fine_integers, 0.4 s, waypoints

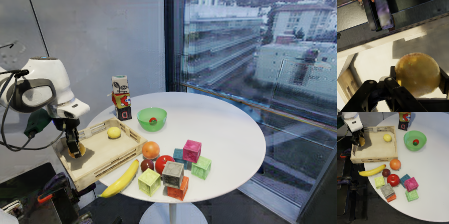R 284 124 67, 1 0 -100, 31 95 0, 58. Camera 182 -487 510, 60 63 -48, 72 -69 -1
28391,12390,6671,4850,30956,29,5825

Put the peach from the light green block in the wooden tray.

28461,12847,3949,5251,30959,-76,1808
